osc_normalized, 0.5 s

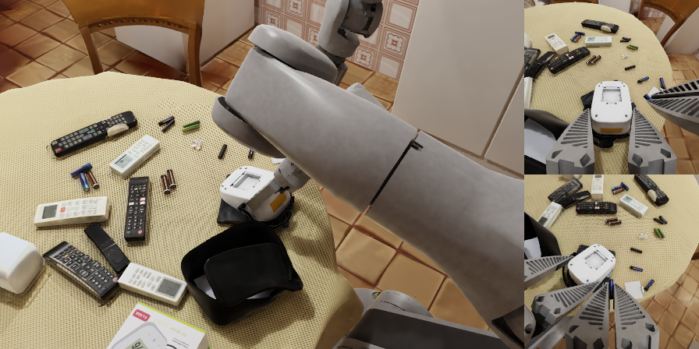R 557 -93 93, 21 25 -95, 73 -68 -2, 9. L 527 -7 63, 50 5 -86, 10 -99 0, 93. Camera 90 507 865, 44 -50 -75, -75 -66 0

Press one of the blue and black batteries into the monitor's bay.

[0.110, 0.214, -0.005, 0.009, 0.019, 0.560, 0.93, 0.000, 0.000, 0.000, 0.000, 0.000, 0.000, 0.12]
